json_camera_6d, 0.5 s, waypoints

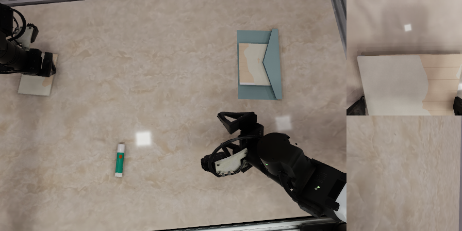R 122 38 657, -57 -41 72, -16 -80 -58, 89. L -399 -135 805, 3 11 99, 100 8 -4, 95. Camera 752, -2 -25 -97
{"right": {"position": [0.122, 0.038, 0.657], "rotation": [-0.809, 0.445, -0.384, -0.162, -0.797, -0.581], "gripper": 0.089}, "left": {"position": [-0.399, -0.135, 0.805], "rotation": [0.083, -0.990, 0.112, 0.996, 0.079, -0.039], "gripper": 0.095}}

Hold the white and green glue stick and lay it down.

{"right": {"position": [0.110, 0.041, 0.655], "rotation": [-0.775, 0.391, -0.496, -0.226, -0.905, -0.360], "gripper": 0.076}, "left": {"position": [-0.383, -0.129, 0.757], "rotation": [0.081, -0.993, 0.089, 0.996, 0.078, -0.037], "gripper": 0.095}}
